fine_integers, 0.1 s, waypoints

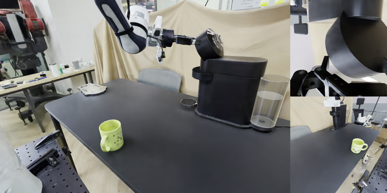R 761 -89 367, 64 -75 -18, 76 65 0, 84. Camera 101 -439 446, 61 67 -42, 72 -69 -7
76148,-8875,36676,7431,16294,-6273,8440

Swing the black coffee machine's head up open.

76274,-9173,36164,7480,16228,-6307,8440
